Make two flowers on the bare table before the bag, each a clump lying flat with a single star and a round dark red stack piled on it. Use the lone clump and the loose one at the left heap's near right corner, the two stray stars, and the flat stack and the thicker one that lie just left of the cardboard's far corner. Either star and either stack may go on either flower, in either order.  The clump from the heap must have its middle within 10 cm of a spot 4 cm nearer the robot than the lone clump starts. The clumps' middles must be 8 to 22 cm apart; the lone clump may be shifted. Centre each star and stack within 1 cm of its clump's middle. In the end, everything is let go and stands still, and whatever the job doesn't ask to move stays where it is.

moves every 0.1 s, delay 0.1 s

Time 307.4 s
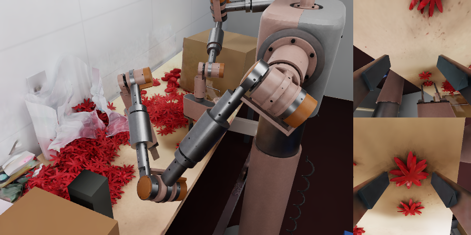C532 R522691518500600499575500434068e546583589 L477674466523597512452501588078e484643391

R499486500e503508509
R499487500500500500495e503513510
R500487499499500500495
R500487499
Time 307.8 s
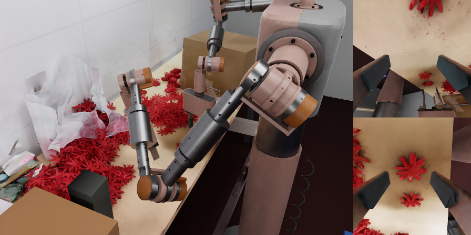C532 R522685518500600500575500434065e546583592 L477674466523597512452501588078e484643391

R500487500
R499486500e502504504
R500486500e502507505
R500493499
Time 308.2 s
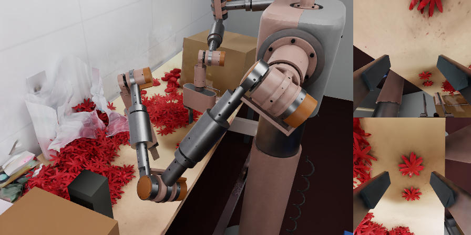C532 R522680518500600500575500434065e547582593 L477674466523597512452501588078e484643391

R500498499
hold
hold
R498500502500502500500e500500500
R495501506501506500500e500500501
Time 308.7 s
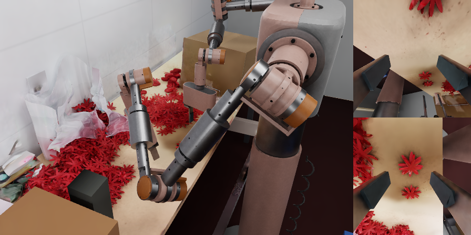C532 R522678518500600499575500434065e547583594 L477674466523597512452501588078e484643391

R489501512501511500500e501500504
R483502519502517500500e502499506
R479502525502522500500e503498508
R476502531502526501500e504498511
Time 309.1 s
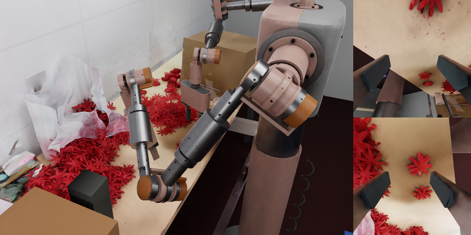C532 R517679524500600501561501420065e548583596 L477674466523597512452501588078e484643391

R473502538503531502500e504498513
R471502544503534502500e505498514
R470502549503537502500e505497515
R472501553504539502500e506497515
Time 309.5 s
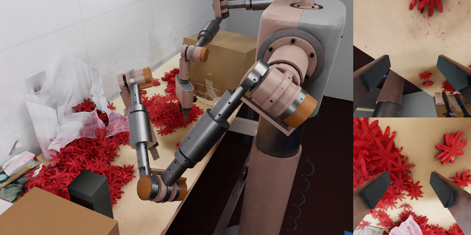C532 R506680540499600505517505402065e549582601 L477674466523597512452501588078e484643391

R473500557504541503500e507497515
R474499562504542503500e508497517
R477498565504543503500e508497517
R481497564504543504500e508496517
